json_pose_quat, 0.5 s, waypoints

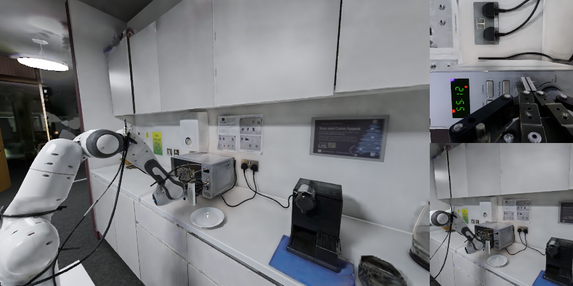R 771 -51 127, 96 -26 0, 0 0 -100, 0. Camera -7 -703 540, 80 59 -13, 59 -81 -2
{"arm": {"position": [0.771, -0.051, 0.127], "rotation": [0.429, -0.428, 0.562, -0.562], "gripper": 0.000}}

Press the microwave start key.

{"arm": {"position": [0.781, -0.052, 0.127], "rotation": [0.426, -0.425, 0.564, -0.565]}}
